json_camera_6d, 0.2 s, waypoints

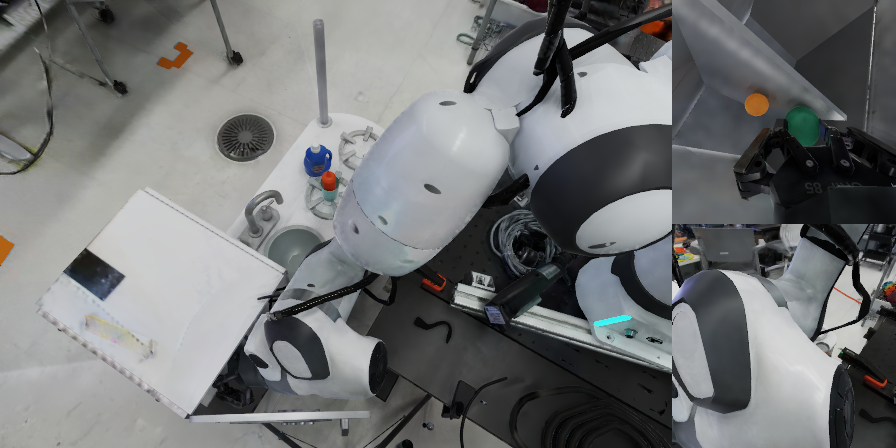R -226 238 779, -83 14 54, 10 99 -9, 52. Camera 1062, 0 -40 -92
{"arm": {"position": [-0.226, 0.238, 0.779], "rotation": [0.549, 0.022, 0.835, 0.101, 0.991, -0.093], "gripper": 0.052}}

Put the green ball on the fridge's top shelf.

{"arm": {"position": [-0.232, 0.241, 0.780], "rotation": [0.539, 0.017, 0.842, 0.111, 0.990, -0.091], "gripper": 0.012}}
